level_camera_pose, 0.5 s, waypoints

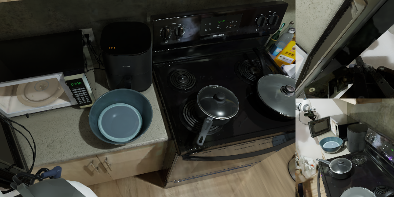R -604 628 226, -32 94 12, -30 2 -95, 0. Camera 887, 0 82 58, 100 0 0
R349657306468594512470502405000

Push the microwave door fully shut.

R366657314470594517451500413000
